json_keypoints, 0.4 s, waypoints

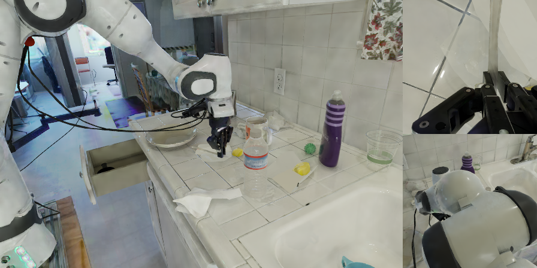R 627 -30 20, 0 1 -100, 94 34 0, 13. Camera 165 -685 460, 46 79 -41, 84 -54 -8
{"arm": {"points": [626.3, -30.9, 140.0, 611.2, -35.9, 19.9, 642.0, -24.8, 20.0]}}

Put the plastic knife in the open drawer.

{"arm": {"points": [626.4, -30.4, 164.9, 616.7, -33.6, 44.9, 636.0, -26.6, 44.9]}}
